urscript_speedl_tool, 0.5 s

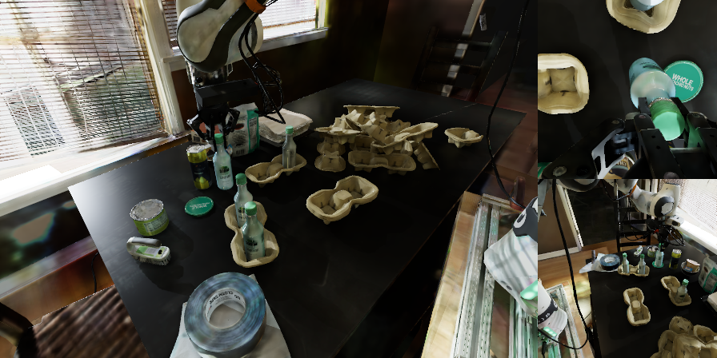R -146 338 631, -1 100 -1, -83 -1 -56, 25. Camera 540, -2 58 81, 100 4 0

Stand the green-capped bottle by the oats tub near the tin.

speedl(in_tool([0.019, 0.113, 0.003, 0.00, 0.00, 0.00]), a=5)
rq_move(255)
